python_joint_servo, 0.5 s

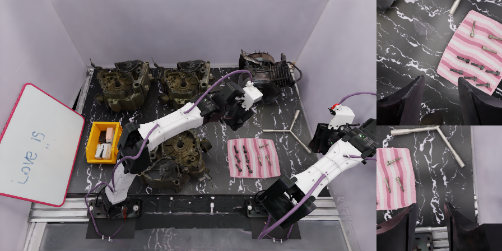R joints -55 60 63 -66 -33 -42, 179 -443 207, 66 -3 -75, -7 -100 -2, 37. L joints -58 121 116 -37 2 2, 294 -173 193, 37 -64 -67, -86 -51 1, 44. Camera -183 18 949, 51 0 -86, 0 -100 0
right.servo_j([-0.962, 1.050, 1.101, -1.149, -0.571, -0.734])
right.gripper.move(0.037)
left.servo_j([-1.011, 2.117, 2.030, -0.653, 0.032, 0.032])
left.gripper.move(0.044)

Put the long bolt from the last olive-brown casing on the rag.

left.servo_j([-1.004, 2.090, 2.044, -0.692, 0.005, 0.021])
left.gripper.move(0.045)
